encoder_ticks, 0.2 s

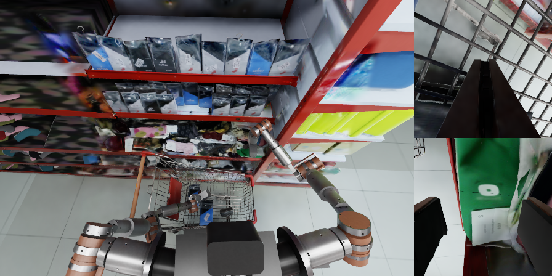R joints -45 75 61 -70 23 105 -54, 546 -264 394, 8 -15 -99, 99 -8 9, 50. L joints -97 -103 146 -37 7 28 -100, 315 58 36, 17 -33 -93, 39 -84 37, 0. Camera 25 55 1538, 48 -2 -88, -4 -100 0
1535,2905,2746,1251,2305,3246,1438,50,950,878,3709,1624,2133,2370,912,0

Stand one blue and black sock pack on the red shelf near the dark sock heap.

1535,2905,2746,1251,2305,3246,1438,50,948,897,3721,1572,2066,2413,949,0
